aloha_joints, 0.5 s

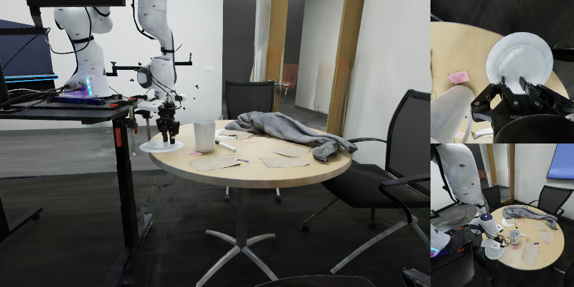R joints -23 48 6 -142 18 193 -88, 370 -139 23, 3 -2 -100, -76 65 -3, 46. Camera 618 -1175 332, -4 95 -29, 100 4 0
[-0.399, 0.835, 0.097, -2.477, 0.323, 3.368, -1.533, 0.53]

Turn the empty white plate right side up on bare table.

[-0.431, 0.843, 0.115, -2.546, 0.307, 3.419, -1.540, 0.53]
